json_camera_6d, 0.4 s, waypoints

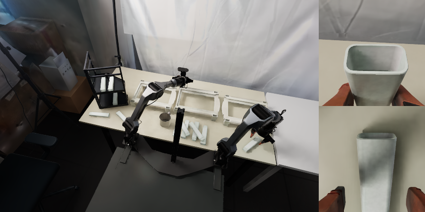R 653 226 1135, -9 70 71, 57 62 -54, 60. L 193 -224 1386, 19 -24 95, 97 18 -15, 35. Camera 1048, 0 -66 -75
{"right": {"position": [0.653, 0.226, 1.135], "rotation": [0.818, -0.351, 0.454, 0.567, 0.621, -0.542], "gripper": 0.060}, "left": {"position": [0.193, -0.224, 1.386], "rotation": [0.132, -0.955, -0.266, 0.972, 0.177, -0.154], "gripper": 0.035}}

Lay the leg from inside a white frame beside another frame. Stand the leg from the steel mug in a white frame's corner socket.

{"right": {"position": [0.651, 0.246, 1.160], "rotation": [0.818, -0.359, 0.450, 0.569, 0.617, -0.543], "gripper": 0.021}, "left": {"position": [0.193, -0.223, 1.386], "rotation": [0.140, -0.953, -0.268, 0.972, 0.184, -0.147], "gripper": 0.059}}
